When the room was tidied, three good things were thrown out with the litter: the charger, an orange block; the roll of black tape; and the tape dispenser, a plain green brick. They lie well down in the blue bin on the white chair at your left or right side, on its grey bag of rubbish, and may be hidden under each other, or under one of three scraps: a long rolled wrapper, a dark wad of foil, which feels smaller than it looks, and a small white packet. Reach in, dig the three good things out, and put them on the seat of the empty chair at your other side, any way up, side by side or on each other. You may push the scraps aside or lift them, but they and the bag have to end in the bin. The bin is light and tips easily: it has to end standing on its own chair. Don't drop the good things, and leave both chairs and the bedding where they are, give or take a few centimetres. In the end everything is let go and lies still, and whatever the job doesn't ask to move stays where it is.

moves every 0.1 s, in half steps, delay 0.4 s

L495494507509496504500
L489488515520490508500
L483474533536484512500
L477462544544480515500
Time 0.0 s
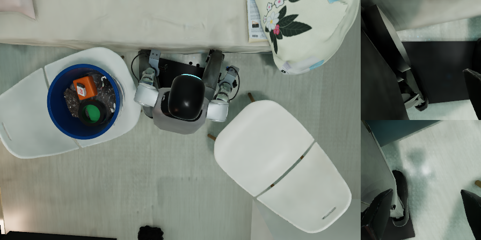C600 R558910244522590538590496457078e539825217 L465909262526590535595482475078e456823235

L470446550551478515500
L462436552554476514500
L462422548558478514500
L461414535560480511500
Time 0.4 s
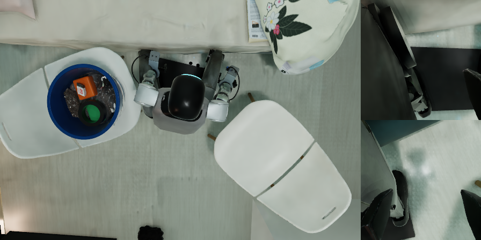C600 R558910244522590538590496457078e539825217 L464908262521588543597488478078e456823231

L472402523559488509500
L480398513559492505500
L498390511560500501500
L506386507559504497500
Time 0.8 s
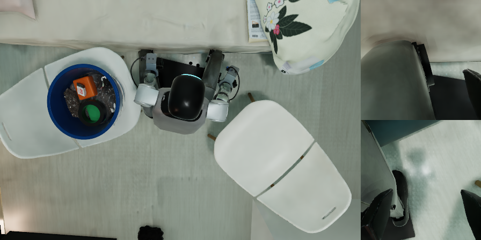C600 R558910244522590538590496457078e539825217 L457896270504568573600503492078e457823225

L509396514552506496500
L512404526548508495500
L515410558545506492500
L516412580545506490500
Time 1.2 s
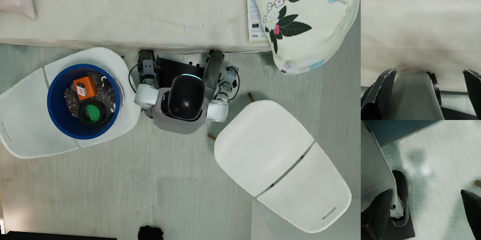C600 R558910244522590538590496457078e539825217 L454879272498540592600506499078e456822221

L517412601544506484500
L520414608541508483500
L510416610534508480500
L505418614531510481500
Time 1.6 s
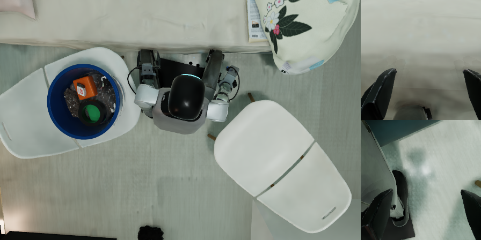C600 R558910244522590538590496457078e539825217 L456863279503512599600503497078e456822220

L493422616523512483500
L488424620517514486500
L477426618510516490500
L471428617506516492500
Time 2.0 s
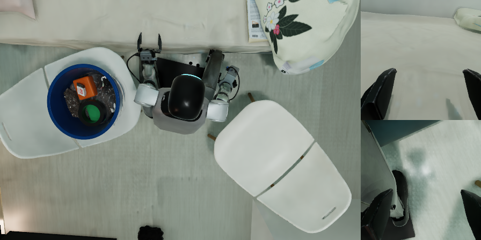C600 R558910244522590538590496457078e539825217 L459848298508488599599494491078e457823229

L460426614499516496500
L455426611494516501500
L447420602489514507500
L444412597486514509500
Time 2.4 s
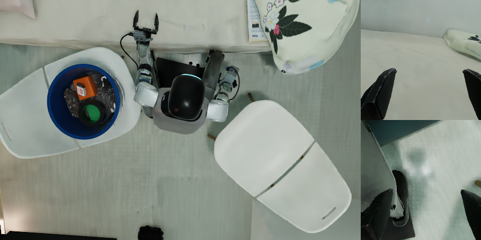C600 R558910244522590538590496457078e539825217 L457835320517477596597489480078e453821242

L437406584479512515500
L433398577475510518500
L432396554472506523500
L430396536469504527500
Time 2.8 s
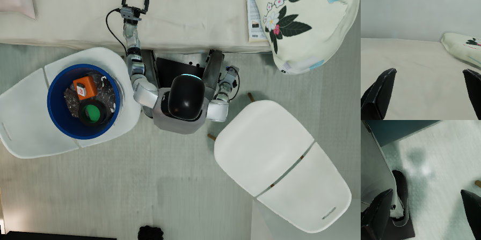C600 R558910244522590538590496457078e539825217 L449822339527482595595492471078e446813255

L423406505468500532500
L419412485470498531500
L408430455470496531500
L402436440472494531500
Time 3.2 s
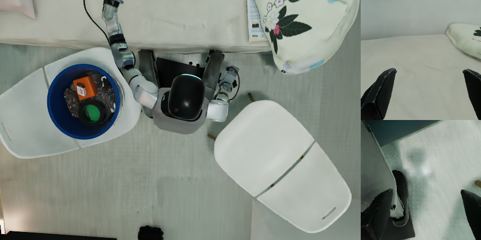C600 R558910244522590538590496457078e539825217 L436804351533500594594500467078e437798264

L398460420472492531500
L401474416476492528500
L404496409476490528500
L406500410479490527500
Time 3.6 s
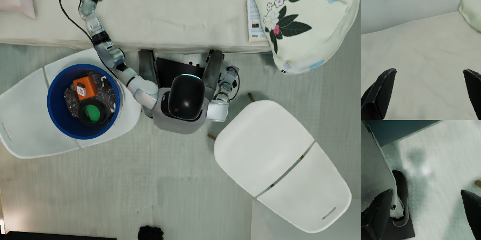C600 R558910244522590538590496457078e539825217 L420790348528525592593514467078e430782264

L413508413483490524500
L420500420490490521500
L420498416496488517500
L425484421503488514500
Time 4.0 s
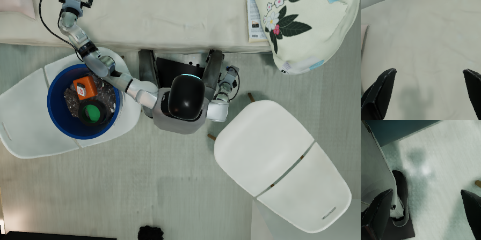C600 R558910244522590538590496457078e539825217 L399793330514551585592526470078e423775256

L435466420512490510500
L438458416516490507500
L446442408516488507500
L455430408514490507500
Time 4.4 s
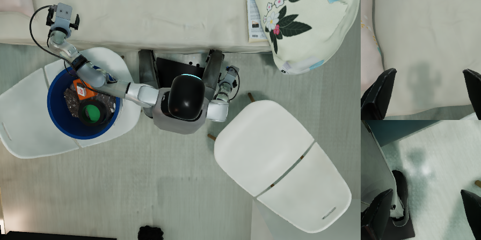C600 R558910244522590538590496457078e539825217 L381802310497567574590534473078e418773245

L467420399506490507500
L479412404504490507500
L495416397493488506500
L507420396487488505500
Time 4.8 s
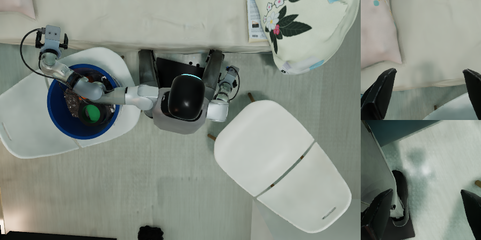C600 R558910244522590538590496457078e539825217 L368799289486566574591538483078e416772233

L525440392478486501500
L535460390473486498500
L546488387465486491500
L553506388460486488500
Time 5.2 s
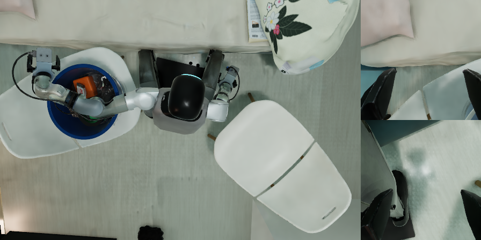C600 R558910244522590538590496457078e539825217 L363788267477570567591541489078e417765220

L556522385458484485500
L558534384455484483500
L558542393456486479500
L554546394458486477500
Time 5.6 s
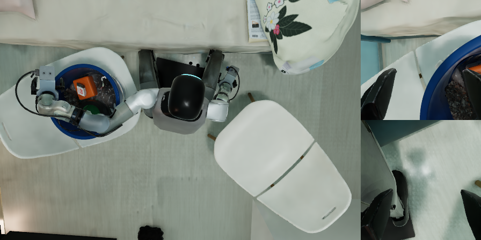C600 R558910244522590538590496457078e539825217 L369784245474583549593535491078e424757206

L546542406463486480500
L538536414467488483500e523476495
L530524432474490485500e517474502
L523516446481492490500
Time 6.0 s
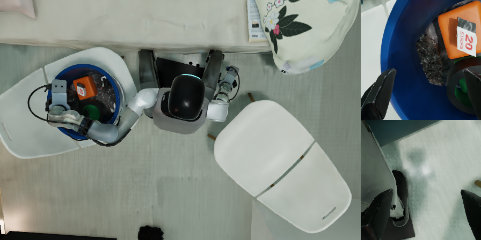C600 R558910244522590538590496457078e539825217 L380792224483596524598519493078e432753198

L510506471491496496500
L499494486494498501500
L492486494497500505500
L491484496497498507500
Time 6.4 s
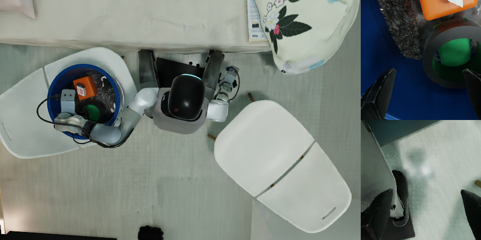C600 R558910244522590538590496457078e539825217 L388800210496600504600505498078e435751197

L491484496497498507500
L491484496497498507500
L491486498499500506500
L493490497
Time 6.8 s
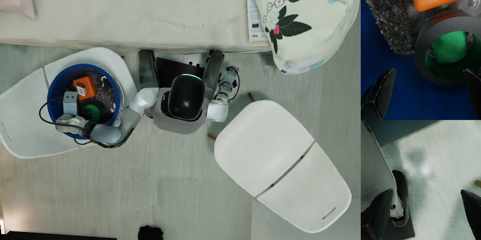C600 R558910244522590538590496457078e539825217 L390802208499600502600501498078e436751196

L496494499
hold
hold
hold
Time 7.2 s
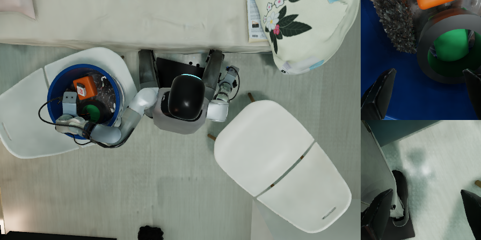C600 R558910244522590538590496457078e539825217 L389801207497600502600503499078e436750196

hold
L494514499501500494466
L487526499502498489466
L489538496501498487479
L492538494500498490500
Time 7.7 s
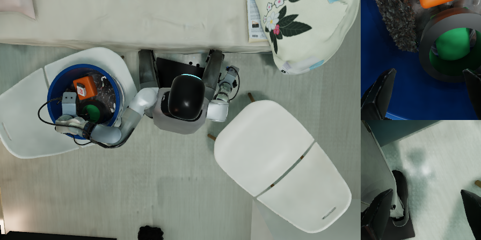C600 R558910244522590538590496457078e539825217 L389800207496600502600504499078e436750196

L499542496e488508509
L502544498e491504506
L504544501
L505544503
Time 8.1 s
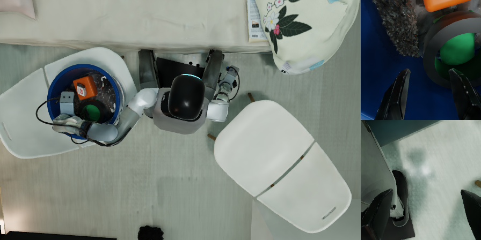C600 R558910244522590538590496457078e539825217 L386805207501600503600499500045e432753198

L505538505
L505532503
L504522501
L504516501
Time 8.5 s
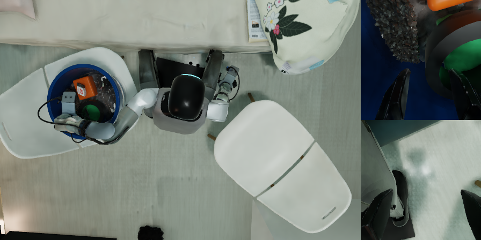C600 R558910244522590538590496457078e539825217 L386810206502600501600498500044e430755199

L504510501500500498460
L504506501500500498460
L504506501500500500471
L503506503502500500483
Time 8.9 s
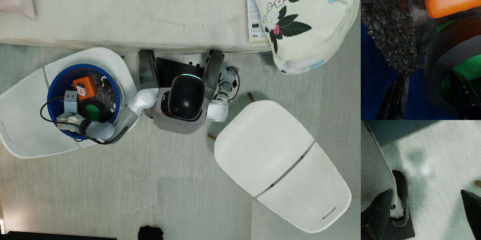C600 R558910244522590538590496457078e539825217 L386815207502600502600498499044e430757198

L503504503502500498483
L502504502502500498483
L502504502
hold
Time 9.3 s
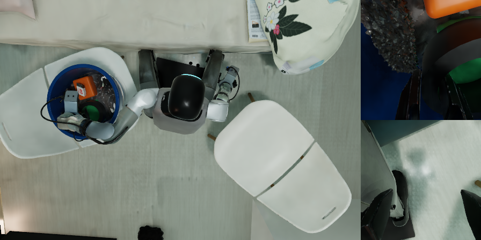C600 R558910244522590538590496457078e539825217 L386816207502600502600498500018e430757198

hold
hold
R504492509507494503472 L502476502
R508484519515488503472 L504452501
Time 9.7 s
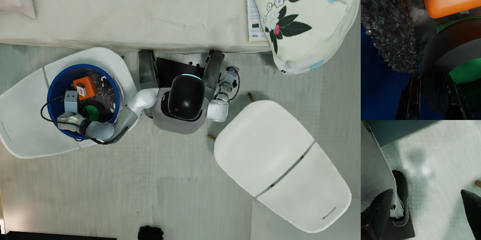C600 R558910244522590538590496457078e539825217 L386816207502600502600498500018e430757198

R510466535526478506485 L502424518506504507490
R510454543530474508500 L496410538512506518490
R508436554537468510500 L500400564519510522490
R503426559540466512500 L504394583524512523490
R496414556540464514500 L512390600526514523490
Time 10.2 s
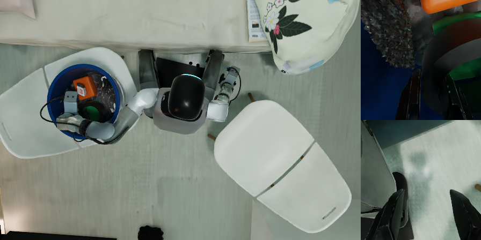C600 R559908245519588543592499460051e540824215 L387812207503600502600497500018e431755198

R490406556540464516500 L518390609525516521490e536444525
R481400551538464516500 L530396616524520517490e533448529
R474398549537464518500 L535402619526520515490
R463396547537462520500 L544420623526524508490
